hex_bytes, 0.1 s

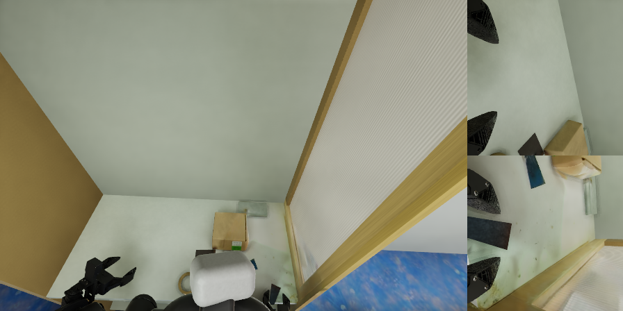R 237 1187 244, 18 54 82, 98 0 -21, 63. L -450 1046 333, 35 59 73, 90 0 -44, 92. Camera 1205, 2 71 70, 100 -3 0

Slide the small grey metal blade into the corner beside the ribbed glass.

7E37FE812800800800502800800800800800800000
